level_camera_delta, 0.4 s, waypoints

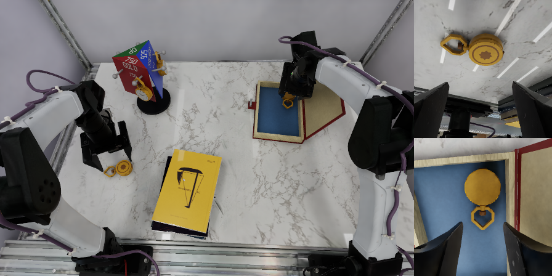R 262 643 521, 12 86 49, 97 0 -23, 52. L -310 634 277, -1 100 -8, 93 4 36, 83. Camera 704, -4 87 48, 100 5 0

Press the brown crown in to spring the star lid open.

R500500500500499501499 L497523516508515497501
